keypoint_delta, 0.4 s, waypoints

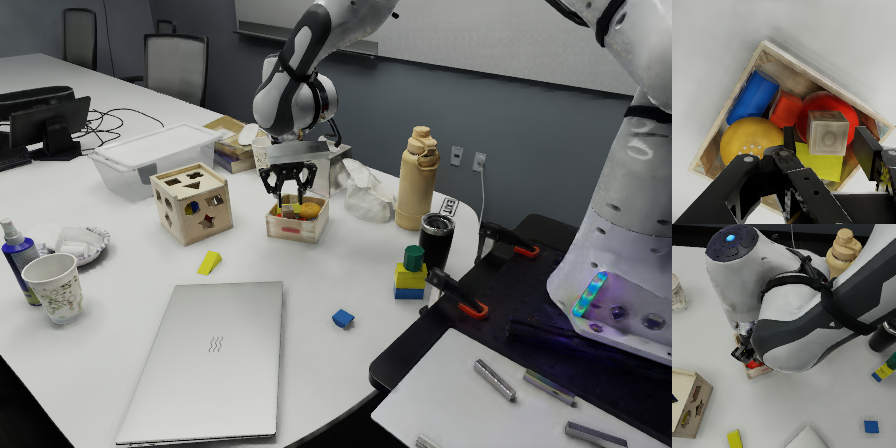R -108 505 914, 0 100 -1, -95 0 -30, 48. Camera 599, 1 53 85, 100 -1 0

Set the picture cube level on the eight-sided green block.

R491522505504500502494500504
